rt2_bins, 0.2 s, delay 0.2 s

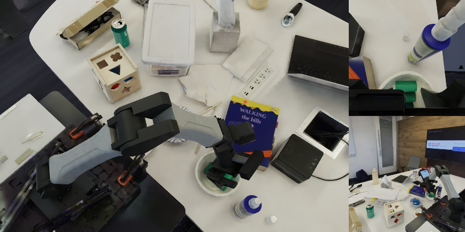R 360 -332 53, -13 -59 -79, -99 0 16, 74. Camera 86 -343 932, 34 29 -89, 65 -76 0

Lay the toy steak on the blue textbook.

0 124 132 148 133 131 131 0
